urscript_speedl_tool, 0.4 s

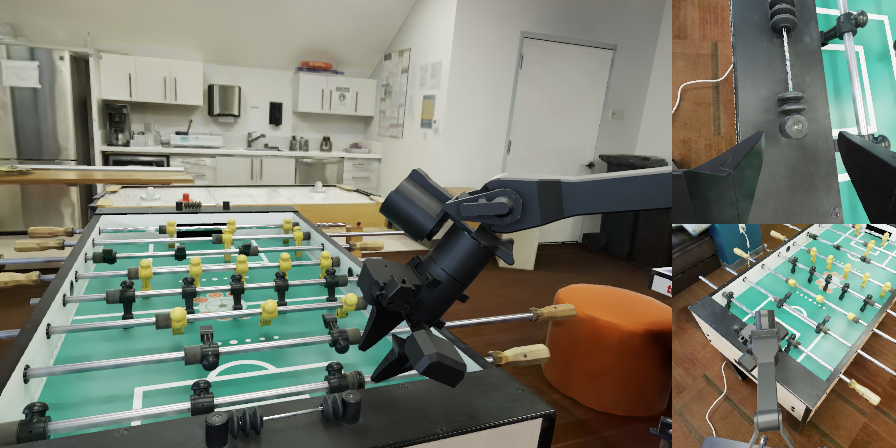R 62 280 505, -53 85 8, -25 -24 94, 48. Camera 489, 1 22 97, 100 -6 0

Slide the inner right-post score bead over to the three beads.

speedl(in_tool([0.015, -0.008, 0.070, 0.07, 0.02, -0.15]), a=5)
rq_move(115)
